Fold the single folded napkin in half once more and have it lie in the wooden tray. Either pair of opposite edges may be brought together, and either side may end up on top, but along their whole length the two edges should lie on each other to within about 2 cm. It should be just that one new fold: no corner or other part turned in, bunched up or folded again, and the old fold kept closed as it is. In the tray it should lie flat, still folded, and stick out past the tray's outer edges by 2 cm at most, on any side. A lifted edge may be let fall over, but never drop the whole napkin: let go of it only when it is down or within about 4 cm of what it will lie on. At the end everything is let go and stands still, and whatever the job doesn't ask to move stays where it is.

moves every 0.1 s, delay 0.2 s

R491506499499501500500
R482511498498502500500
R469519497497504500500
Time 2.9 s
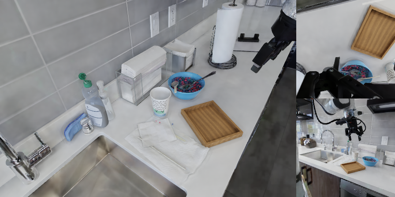C539 R582584380492596525420509440088e641492262

R458524498496506500500
R452528499495507500500
R449528501494507500500
R448527503494508500500
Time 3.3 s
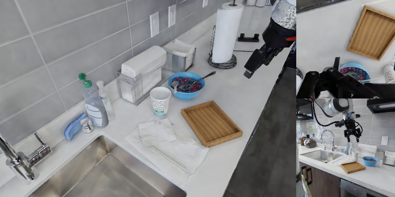C539 R576589378493597524419509442088e639490265

R448526504494508500500
R458520506495506501500
R458520505495506501500
R456521505495507501500
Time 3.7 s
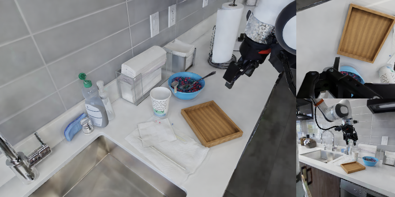C539 R564597376496598520416507446088e632488274

R451523503495508501500
R458519503495506501500
R457521503495506501500
R456522504495506501500
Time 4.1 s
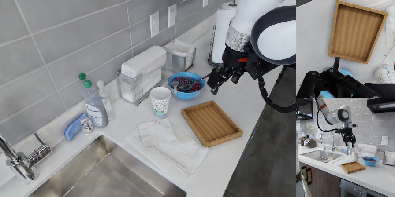C539 R554603376497599516413506450088e625488283

R451524503495507501500
R458520503496506500500
R457522503496506500500
R456523504496507500500
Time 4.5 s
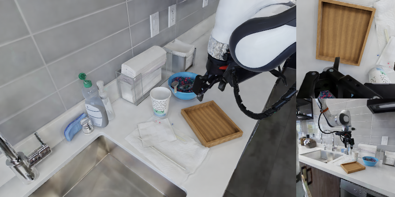C539 R544609375498599512411503454088e618489291

R453525505496507499500
R461521506497506499500
R460523506496506499500
R459525506496507499500
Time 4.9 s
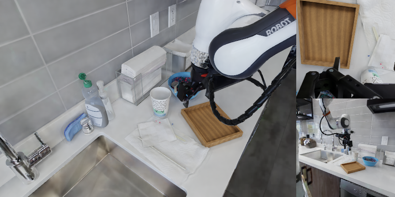C539 R533615374498600508409501459088e612492299

R456527506495507498500
R463523506496506498500
R462525506496505498500
R462527507497505497500
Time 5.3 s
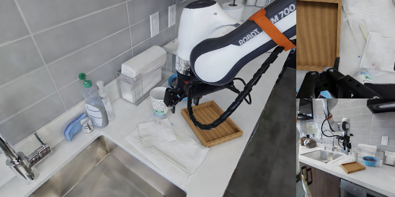C539 R523622374497600504407499464088e605496307

R459529507497505497500
R466524506498504497500
R467526508498503498500
R471525509499502498500
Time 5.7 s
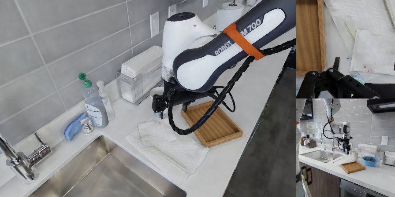C539 R513629374498600501405498467088e597501314

R473523510
R475521510
R477518510
R483513509
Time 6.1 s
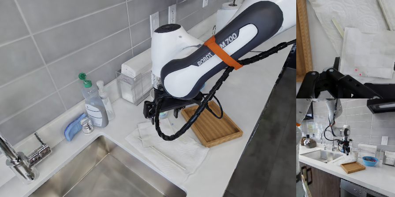C539 R506636374498600499405498468088e591507319

R486511510
R488509509501502498500
R489508509502502498500
R489508509
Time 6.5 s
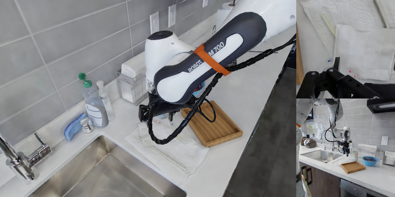C539 R502641375498600498405498468088e588511322

R489509508
R489509508
R491507508
R493505508
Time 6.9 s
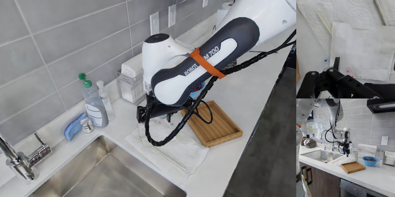C539 R500643375499600499405498469088e586513323

R494503508
R495501507
R496501505
R498500502
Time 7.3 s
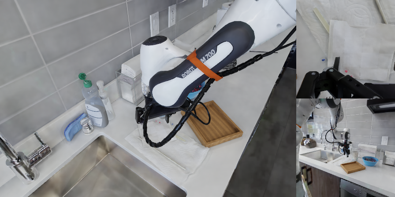C539 R499644376499600500405499469088e585515324

hold
hold
hold
hold
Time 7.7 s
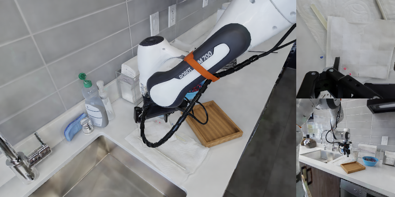C539 R498644377500600500405500470088e584516324

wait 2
R502507499
R503515499
R504524499499499500500
R503529499
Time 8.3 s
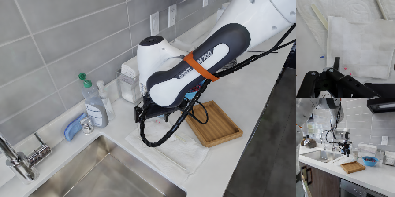C539 R498645377500600500405500470088e583516324

R500528500
R498525501
R496518502
R495512502
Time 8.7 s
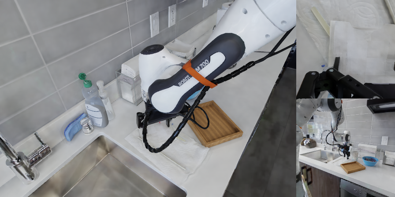C539 R500652376502600499405502470088e582519326

R494508502
R494507502
R495508502
R495511502
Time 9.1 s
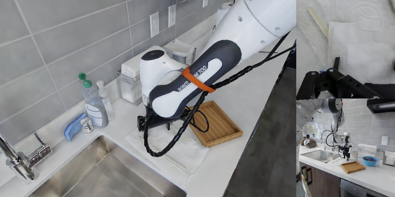C539 R500655376502600498405502470088e581521327

R497511502501500502492
R498511502501500502492
R501510502501500502482
R506511501500500502489
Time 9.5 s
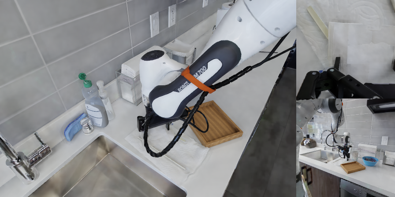C539 R500655376502600499405501469083e581521327

R509510500500500502480
R511511498500500501489
R513510497500500501480
R514512495499499501489
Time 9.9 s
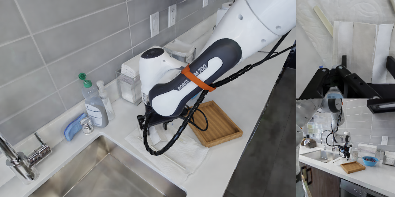C539 R499654378501600500405501470063e581520326

R513512495499499501490
R511513493
R510514493
R510513493
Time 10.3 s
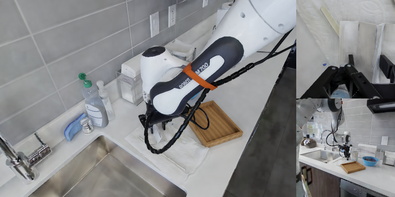C539 R500653378501600500405502470048e582519326

R500500500500500500500
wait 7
R503499499500493500500
R506498499500486500500
R509497498500480500487
R511496497499476500487
